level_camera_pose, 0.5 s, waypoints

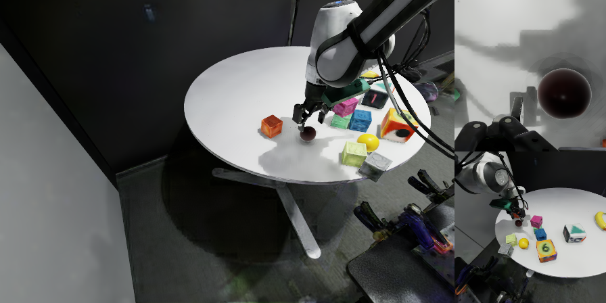R 240 489 565, 2 100 -3, -91 1 -43, 78. Camera 548, -6 72 69, 100 8 0
R560622391502600497409501457078

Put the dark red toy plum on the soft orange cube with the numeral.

R559633393500600499409500458078
